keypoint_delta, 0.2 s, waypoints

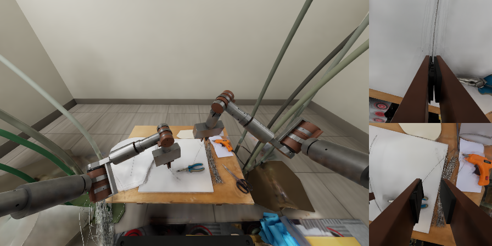R 113 524 531, -8 94 33, 97 0 22, 22. L -94 652 435, 1 100 0, 90 -1 43, 2. Base. Camera 699, 0 61 79, 100 0 0

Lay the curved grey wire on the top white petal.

R500500501505500499496501497 L480500510496500498504500502 B500500500
